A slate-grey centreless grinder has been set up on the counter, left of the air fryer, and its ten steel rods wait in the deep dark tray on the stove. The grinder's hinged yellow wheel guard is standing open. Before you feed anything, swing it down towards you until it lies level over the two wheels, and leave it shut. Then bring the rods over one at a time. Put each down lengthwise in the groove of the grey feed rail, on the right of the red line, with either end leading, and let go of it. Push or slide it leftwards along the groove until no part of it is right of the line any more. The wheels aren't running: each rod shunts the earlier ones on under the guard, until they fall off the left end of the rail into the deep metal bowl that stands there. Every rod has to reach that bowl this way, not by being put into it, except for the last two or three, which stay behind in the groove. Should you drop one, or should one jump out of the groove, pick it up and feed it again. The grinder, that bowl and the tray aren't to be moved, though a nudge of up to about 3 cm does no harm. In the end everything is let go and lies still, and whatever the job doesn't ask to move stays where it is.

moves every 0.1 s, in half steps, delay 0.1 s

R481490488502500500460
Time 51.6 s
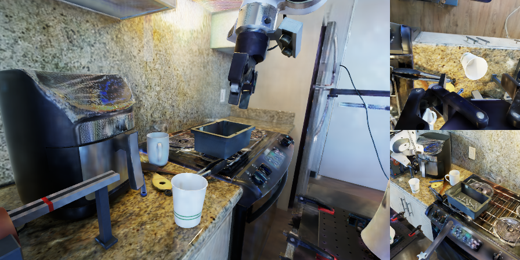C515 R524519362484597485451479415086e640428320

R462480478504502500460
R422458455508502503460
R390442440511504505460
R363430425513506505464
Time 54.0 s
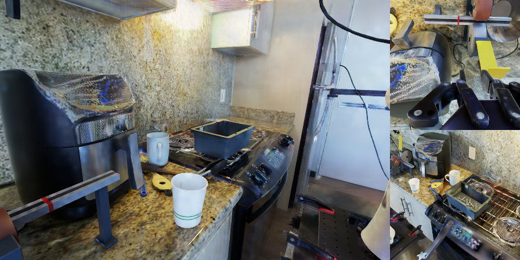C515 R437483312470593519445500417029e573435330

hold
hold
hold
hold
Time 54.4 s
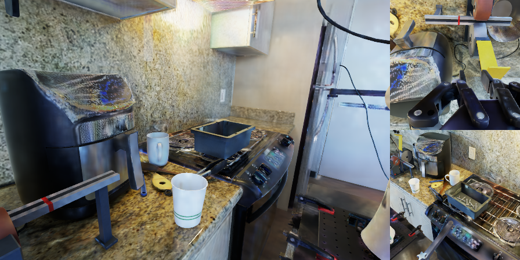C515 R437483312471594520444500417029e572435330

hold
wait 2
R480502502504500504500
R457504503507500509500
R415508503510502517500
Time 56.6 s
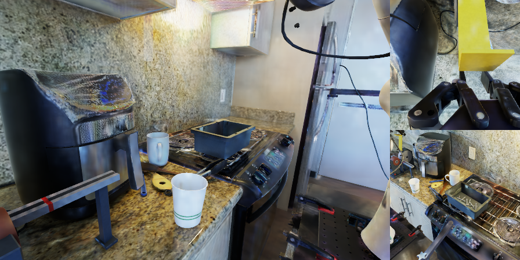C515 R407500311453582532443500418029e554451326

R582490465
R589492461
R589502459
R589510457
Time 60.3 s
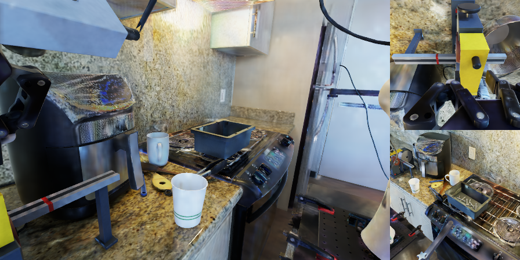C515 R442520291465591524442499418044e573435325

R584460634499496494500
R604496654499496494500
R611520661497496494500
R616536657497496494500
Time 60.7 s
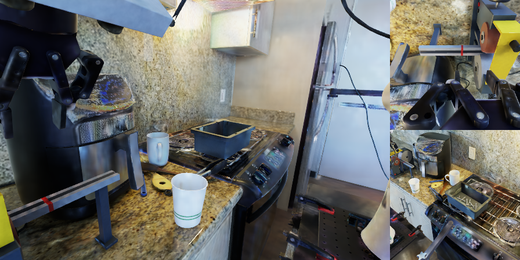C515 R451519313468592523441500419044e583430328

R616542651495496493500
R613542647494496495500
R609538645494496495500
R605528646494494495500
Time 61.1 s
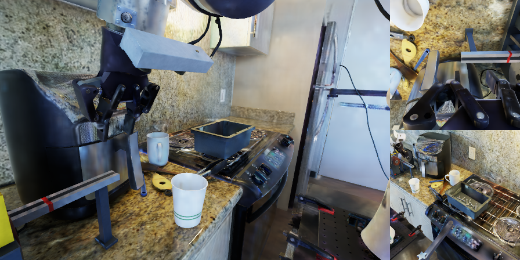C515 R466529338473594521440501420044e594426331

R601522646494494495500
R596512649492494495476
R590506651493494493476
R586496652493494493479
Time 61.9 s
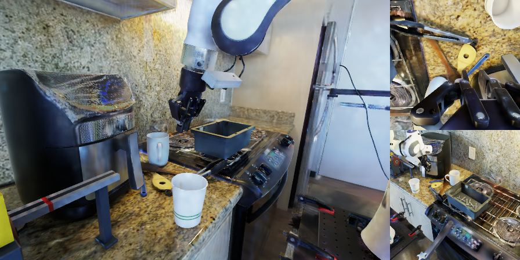C515 R493537389482597515438500421021e603424337

R566472654489494489500
R559472657489494489500
R553476661487494487500
R548482666487494487500
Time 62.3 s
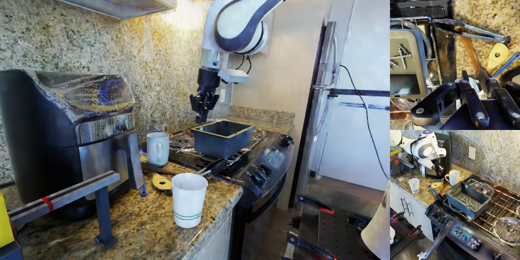C515 R507535414487599511437500422021e603425342

R544486670487494487500
R542488672487494487500
R540488671487494487500
R533488660487494489500
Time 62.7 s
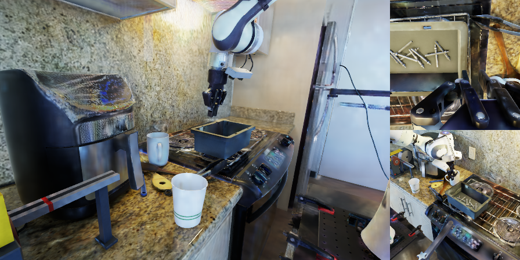C515 R519534439494600507436501423021e597428350

R526488650489492491500
R513488622491492493500
R503488599491492493500
R491488567492492495500
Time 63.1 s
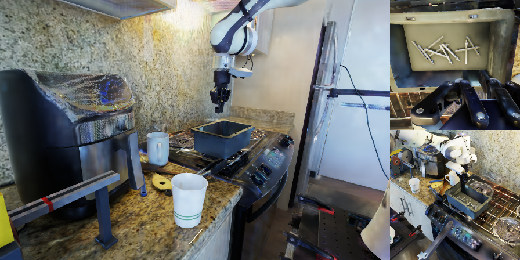C515 R527534459499600504435502424021e590432360

R483486546492492497500
R479486524494492501500
R477484512494492501500
R479484504496492504500
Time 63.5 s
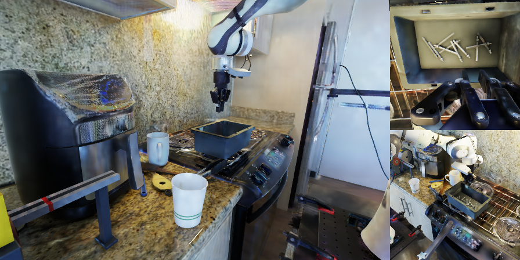C515 R528535465501600503435503424021e587435364

R480484500496492504500
R480484500496492504500
R480484498496492504500
R484486500496494502500
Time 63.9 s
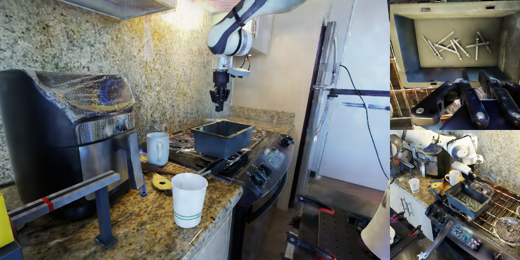C515 R527534465500600502436502423021e587436365

R488492501
R492498501
R496504500
R498504498
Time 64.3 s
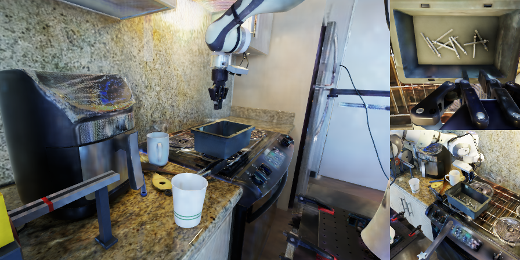C515 R526532465500600501438500422021e586436365

hold
hold
hold
hold
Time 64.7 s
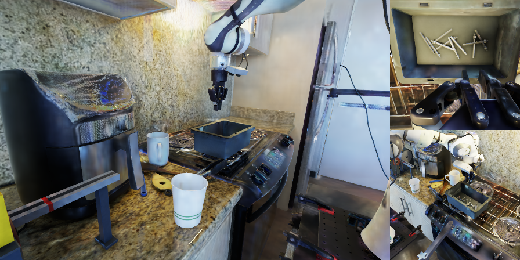C515 R525533465500600500438500422021e586437366

R502502496500512500500
R503508494500526500500
R503520488500554500500
R506532485500574500500
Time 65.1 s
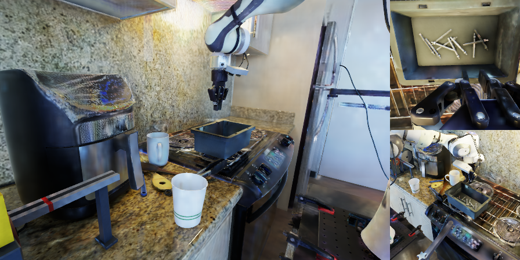C515 R525533465500600500431500428021e586437366

R508544481500594500500
R510550481502604500500
R510554481504612498500
R510554479504614498500
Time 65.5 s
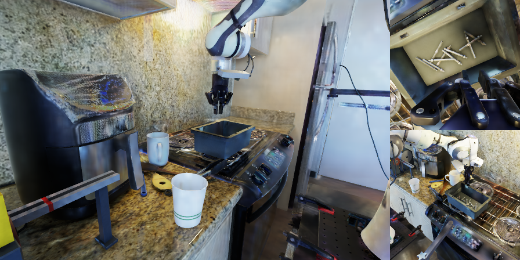C515 R527539463500600498405499468021e585437365

R511556477504616498500
R511560477504616500500
R510578481504602500500
R510594483504588498500
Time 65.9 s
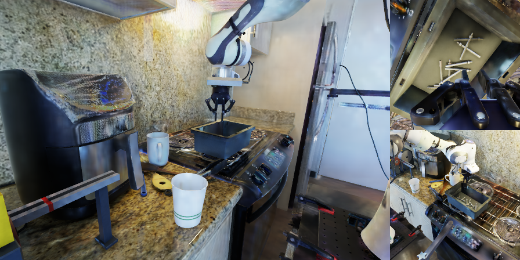C515 R527547460500600498403500523021e583438365

R507610489504558498500
R507618493504534498500
R504606498506518499500
R504588500506510499500
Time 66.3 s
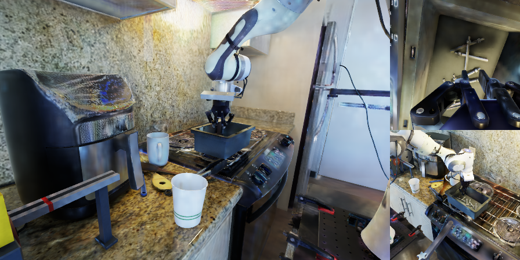C515 R528563458500600498410501544021e579441367

R502560500506508499500
R498538498504506500500
R498522498504504500500
R498516498504504500500
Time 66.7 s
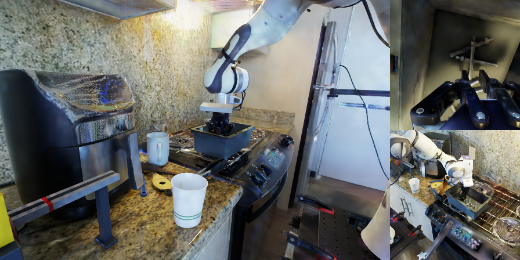C515 R529571459501600498411502546021e576444369

R498516498504504500500
R498520498504504502500
R498522498
R500524498
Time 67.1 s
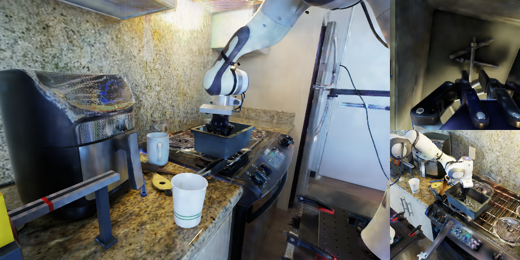C515 R528573459500600498411501546021e575445370

R502518498
R502512500
R502506500
R502504500
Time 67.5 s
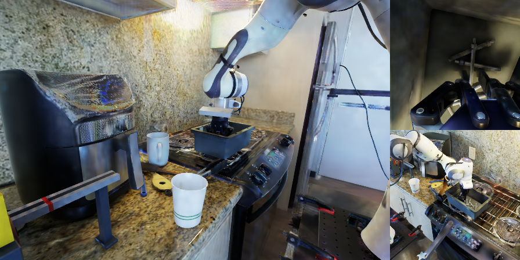C515 R528575459501600498411501546021e574446370

hold
hold
R502504498
R502502496
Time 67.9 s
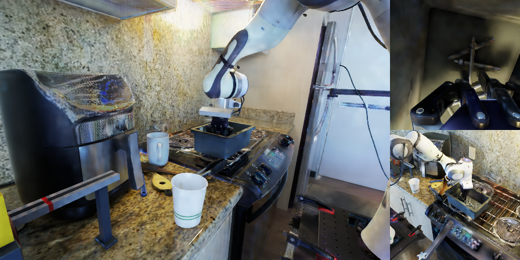C515 R528576459500600499412500547021e574446370

R503500494
R500498496
R500496496
R498494496
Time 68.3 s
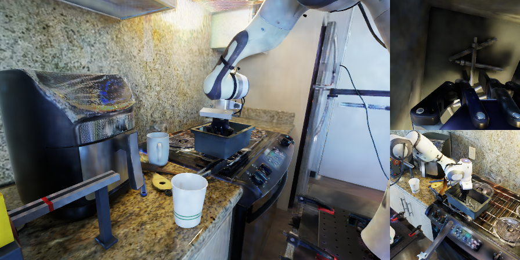C515 R529576459500600500412500547021e574446370

R498494496
R498494496
R498494496
R500496496
R500496498
R502498498
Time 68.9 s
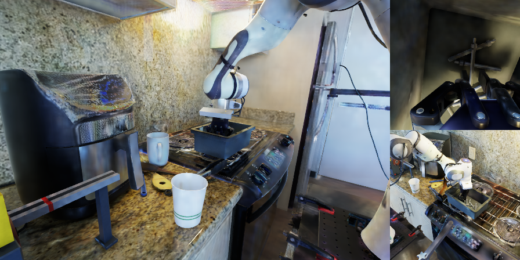C515 R528576459500600500412500547021e574445370

hold
hold
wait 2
R502500500500500498480
R502500500500500498480
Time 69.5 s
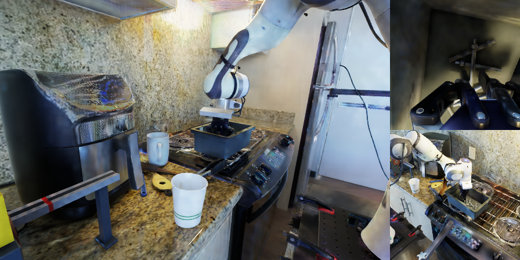C515 R528576458500600500412500547018e574445370

R502500500500500498482
R502500502500500498491
R502500502500500498495
R504500502500500498495
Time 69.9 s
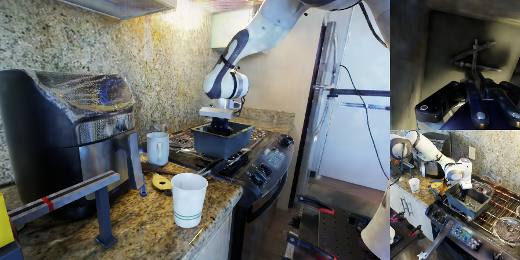C515 R528576458500600500412500547006e574445369

R504500502500500498495
hold
hold
hold
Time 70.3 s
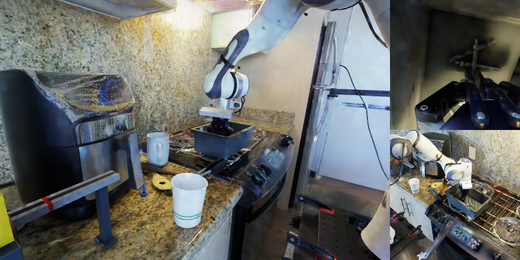C515 R528575458500600500412500547006e575445369

hold
R502482500
R504464500
R502422500
R498386500
R496352498
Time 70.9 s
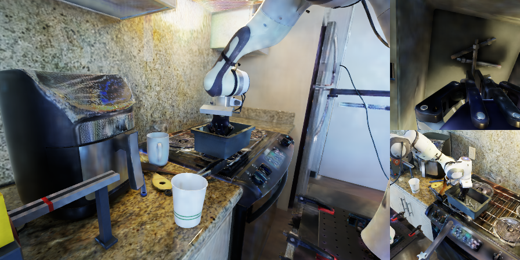C515 R529569459502600500412501547006e577442367

R494334495
R497352494
R497378494
R496428496
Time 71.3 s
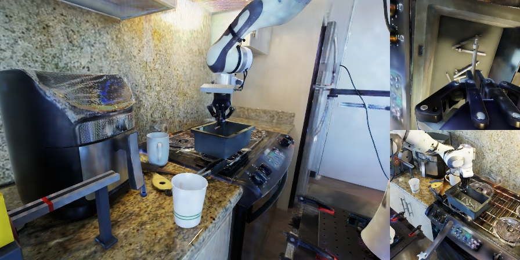C515 R529546458500600500412500547006e583436362

R496468500
R496492502
R496502504
R495502506
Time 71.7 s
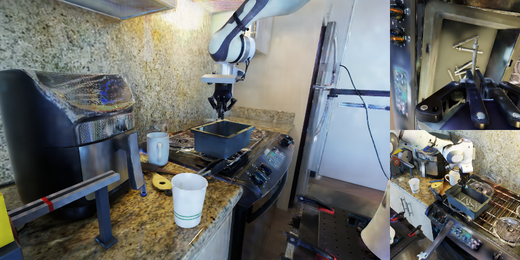C515 R529542457500600500412500547006e586434360

R495502506
R495502506
R495502506
R495502506
R495502506
R497500506
R498500504
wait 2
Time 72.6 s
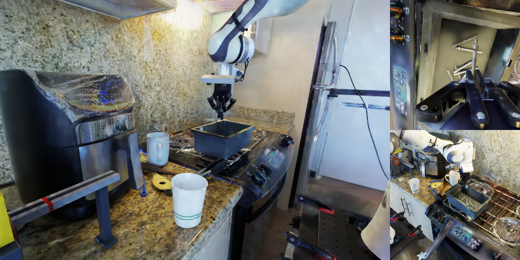C515 R528542458501600500412500547006e585434360

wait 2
R494498483
R486498466
R467494430
R455492395500502500495
R441486355
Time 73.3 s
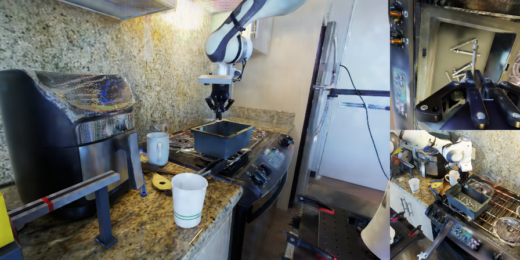C515 R524543453502600500412502548006e585434358

R436482328500504504495
R434478316499504506495
R438478314501504508495
R440478316501504508495
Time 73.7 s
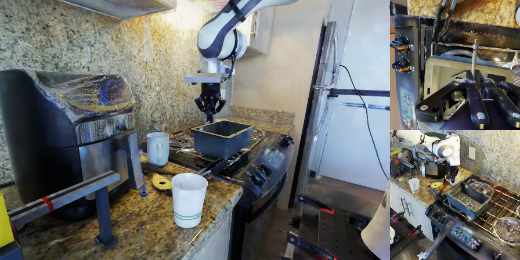C515 R512541429504600499413504550006e588430351

R441480321501504508495
R441482323501504506495
R441482325501504506495
R440484327501504506495
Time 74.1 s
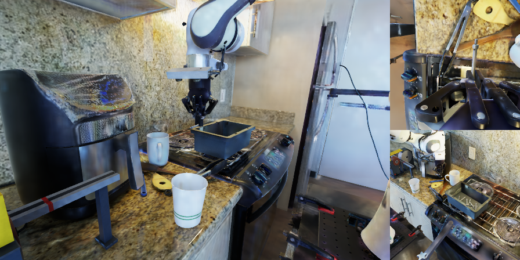C515 R500539403503600499414503551006e592427344

R440484329501504506495
R438486332501504506495
R435486336501504506495
R429490341502504504495
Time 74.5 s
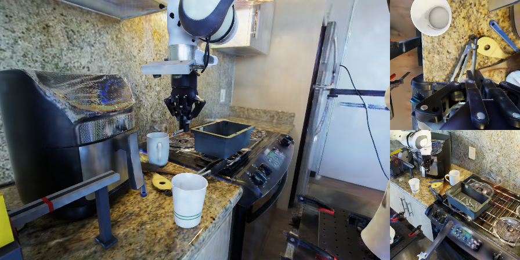C515 R489537377502600499415502553006e592427339

R420492346502504504495
R403500357502504504495
R390510363
R375524376500504502495
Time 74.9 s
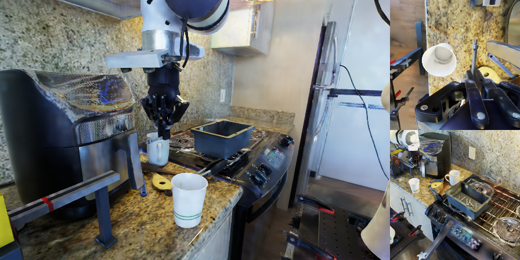C515 R477536354500600500416500554006e587428335

R363534387
R373538406500504498495
R386540419
R416536441
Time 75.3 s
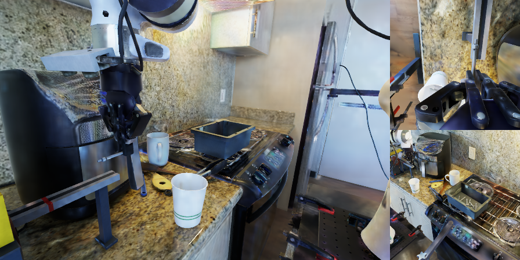C515 R460540337500600501417500556006e575434332

R440530457
R463522472
R474516477
R484512482
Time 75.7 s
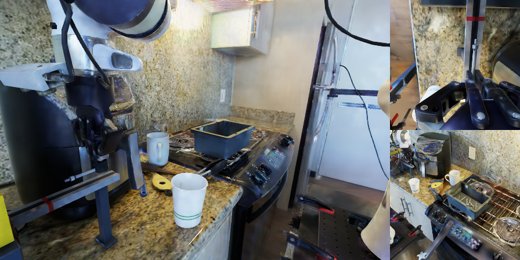C515 R452545332501600501417500556006e566439331

R488512483
R492508485
R495504487
R497502490
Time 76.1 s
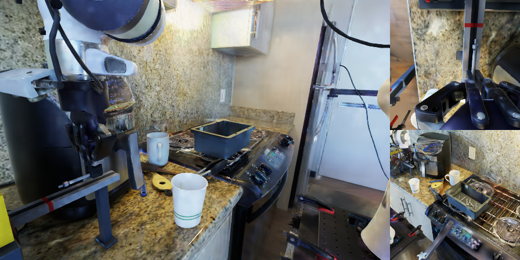C515 R451546331501600501417500556006e565440330

R499500492
R499500492
R499500492
R499500494
hold
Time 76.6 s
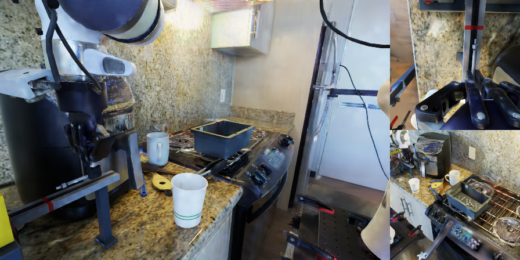C515 R451546330501600501417500556006e564440330

hold
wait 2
R500506502
R500512502
R500512500498502500514
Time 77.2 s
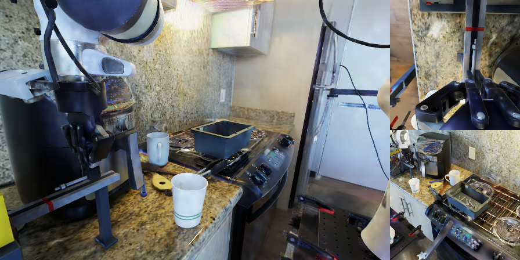C515 R451547330501600501417500556006e564441330

R500508500498500502512
R498504500498500502512
hold
hold
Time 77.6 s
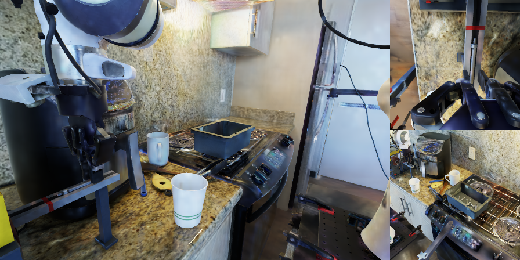C515 R451548330502600501418501557018e564441330

hold
hold
hold
hold
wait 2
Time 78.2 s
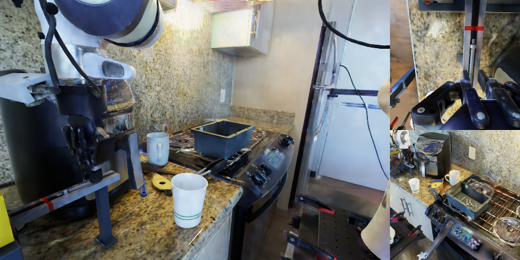C515 R450548330501600500418500557018e564441330

R504492498500500500538
R506480501500500500538
R515474514500472500536
R523468527502446498527
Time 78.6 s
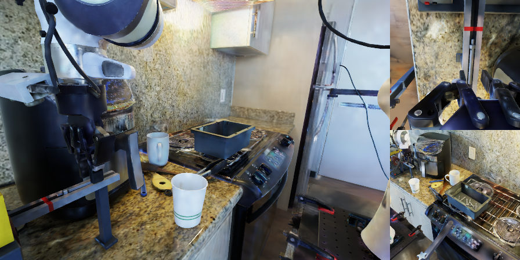C515 R450547330500600500416500555037e564441331

R537470544502406496519
R552474560505378492510
R563482567507362491500
R559486553507394491500
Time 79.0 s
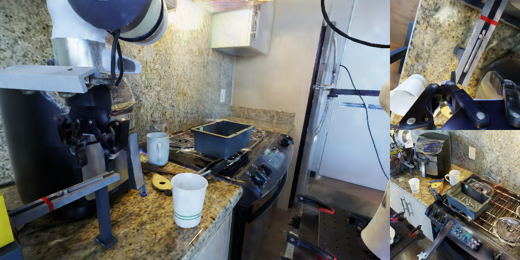C515 R452545337500600500400500506056e566439333

R561488551507386491500
R560494545507376489500
R559498547507360489500
R554502542507378489500
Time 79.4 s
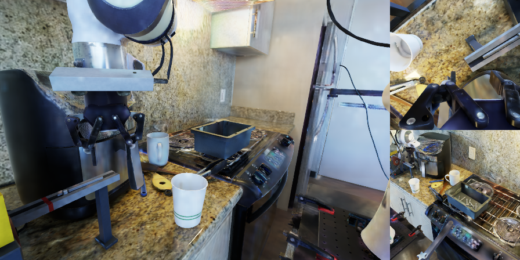C515 R457545343502600502414503448056e568438336

R546502535507402491500
R534504520507438493500
R523504509507464495500
R514504502506482497500
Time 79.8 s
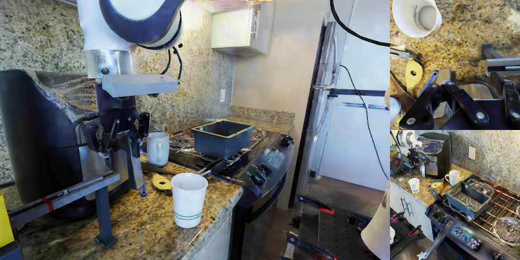C515 R460547346504600504440505420056e570437338

R508504497506490499500
R504504496506494499500
R500508496506494499500
R496510496506496499500
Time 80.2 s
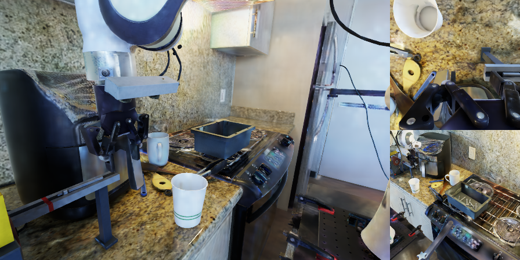C515 R460548344504600504442505419056e569437337

R494512495506496499500
R490512495506496501500
R489510495506498501500
R490506499506498501500
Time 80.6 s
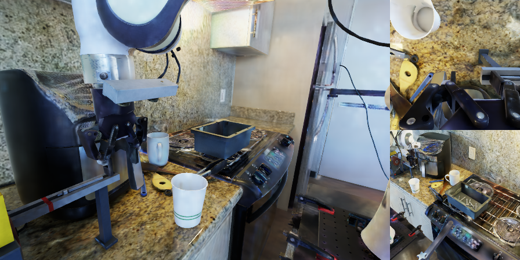C515 R460549342504600503443505418056e569437337

R492504501506498499500
R494504503506498499500
R494504503506498499500
R493504505506498499500
R493504505506500499500
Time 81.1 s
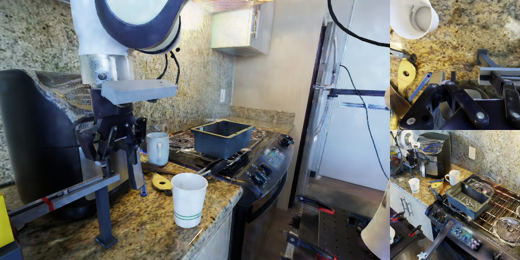C515 R460549342504600503444505418056e569438337

R495504506506500499500
R497504506
R497504506
R499506506
